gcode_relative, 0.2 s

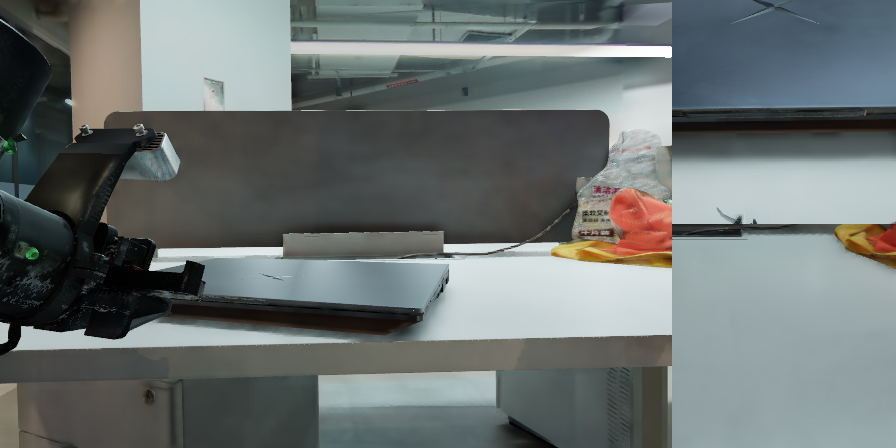R 241 -303 119, 98 -3 -21, -4 -100 -3, 88. L 276 133 31, 88 -26 -39, -29 -96 -3, 0. Camera -36 -10 97, 100 2 -2, 2 -100 -1

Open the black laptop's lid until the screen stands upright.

T2 G91 G1 X22.9 Y-9.0 Z-16.9 A0.4 B0.9 C0.2 S0.0
